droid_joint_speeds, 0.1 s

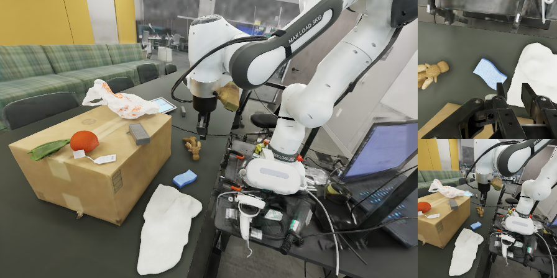R joints 9 -25 22 -154 -1 123 21, 309 151 346, -6 -20 -98, -15 97 -19, 23. Camera 195 657 654, 15 -83 -53, -95 -27 16

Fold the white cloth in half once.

[0.01, 0.31, 0.24, 0.15, -0.16, 0.09, 0.37, 0.72]
